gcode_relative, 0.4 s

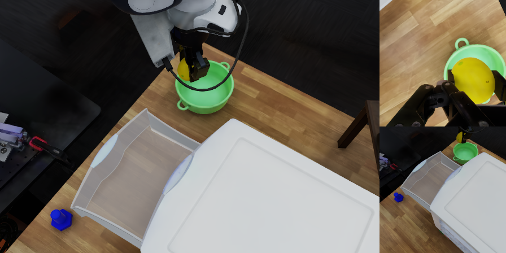R 379 438 204, -2 1 -100, -87 50 3, 52. Camera 686 27 873, -29 38 -88, 80 60 0

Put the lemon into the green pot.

G91 G1 X-3.4 Y24.3 Z-35.9 A-0.8 B-0.6 C2.6 S13.2
